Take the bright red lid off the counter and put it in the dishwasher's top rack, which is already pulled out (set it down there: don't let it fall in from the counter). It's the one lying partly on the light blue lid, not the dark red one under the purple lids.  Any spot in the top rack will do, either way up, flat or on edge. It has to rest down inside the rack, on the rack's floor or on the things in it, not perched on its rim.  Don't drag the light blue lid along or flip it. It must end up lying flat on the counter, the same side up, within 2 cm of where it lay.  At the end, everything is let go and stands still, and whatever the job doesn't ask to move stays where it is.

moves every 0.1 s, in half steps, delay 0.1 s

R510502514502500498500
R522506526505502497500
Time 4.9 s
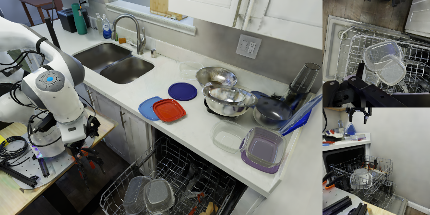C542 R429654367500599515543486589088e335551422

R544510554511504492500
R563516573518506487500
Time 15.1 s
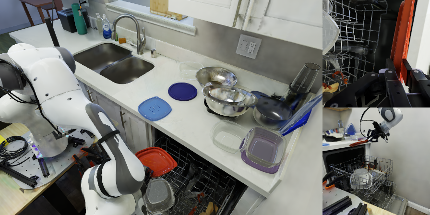C542 R488686354531559574523419554015e407575379

R529656496509490495490
R535648495507494493490
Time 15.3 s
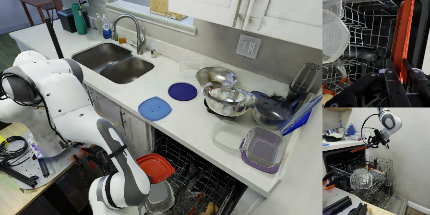C542 R487699354527559576522420555015e412583376

R537642494507498493490
R538620492507502491490
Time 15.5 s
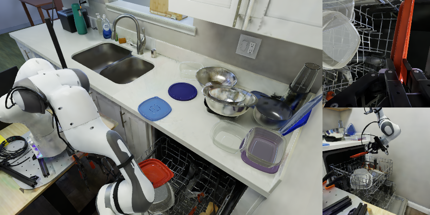C542 R487712355524560576521420556015e416590373

R538602490509504491490
R536570488509504491490
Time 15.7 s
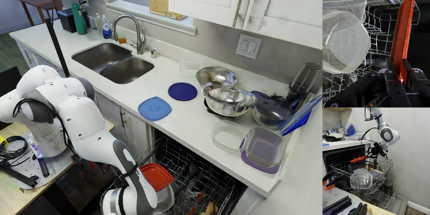C542 R488723356523560577521420556015e419598371

R537548486507506491490
R535520485507506491490
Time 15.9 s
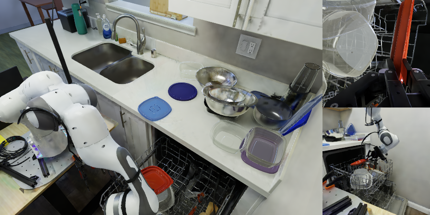C542 R488730356523560577521420556015e421603370

R532500487507506491490
R530488489507506491490
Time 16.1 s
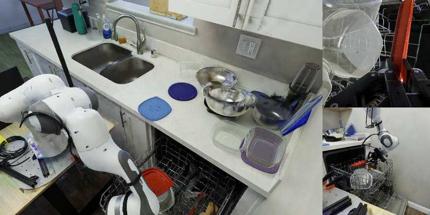C542 R488732355523560577521420556015e421605369

R530484491507506491490
R528484492509506491490
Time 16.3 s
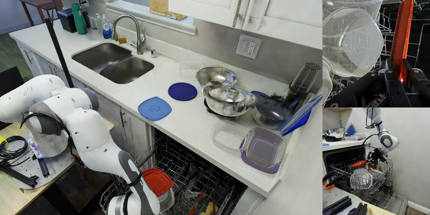C542 R489732355523560577520420556015e421606369

R519488495509504493490
R511492498509502495490
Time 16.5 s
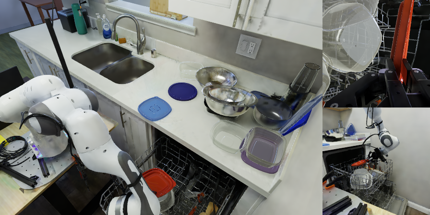C542 R491731354526559577520419555015e421606368

R504496503507500497490
R501498504
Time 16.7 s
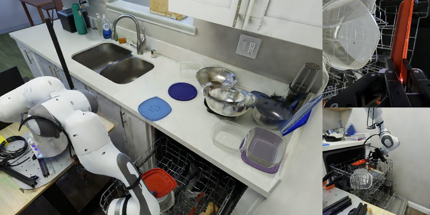C542 R492731354527557578519418554015e421607367

R499498504
R499498504
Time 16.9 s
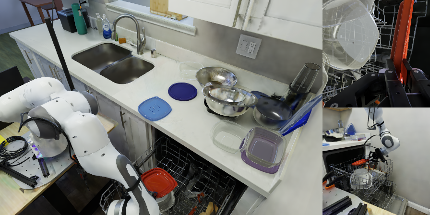C542 R492731354528556578519417553015e420608367

R500498502
hold
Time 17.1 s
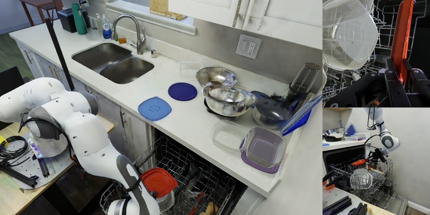C542 R492731354528555579518417552015e420608367

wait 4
R498512502
R500524502
R502546502
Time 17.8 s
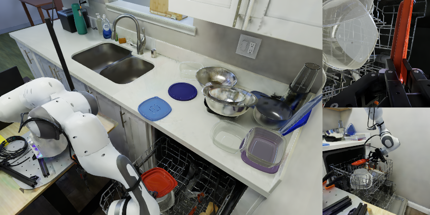C542 R492731354527555579518417552015e421609367

R508564501
R512576500
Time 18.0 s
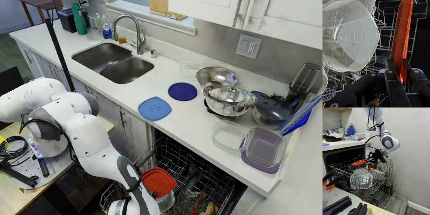C542 R492733355527555579518417552015e421610366

R515582494
R518572491
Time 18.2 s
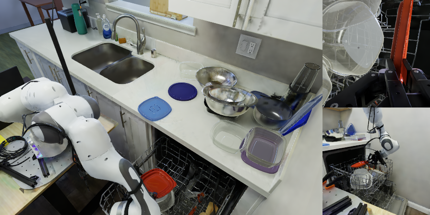C542 R492738356526555579518416552015e422614366

R518558487
R516546486492504499514
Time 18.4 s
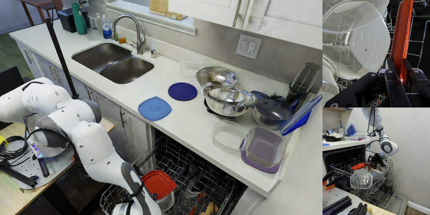C542 R492743356525555580518416552015e422618365

R516536486488504500506
R516536488483504503516
